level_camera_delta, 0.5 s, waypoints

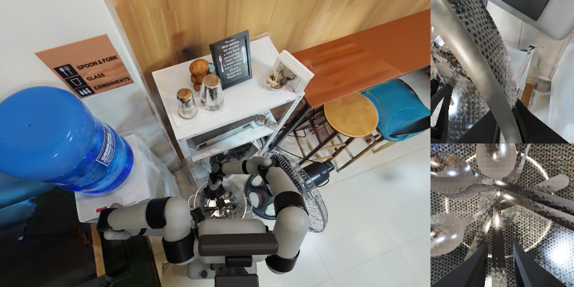R 18 1235 160, 16 93 -33, -91 1 -42, 25. L -73 1216 76, 26 91 31, -84 37 -40, 12. Camera 680, 1 93 36, 100 -1 0

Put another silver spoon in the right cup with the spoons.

R499505501500499501475 L500500500500500500488
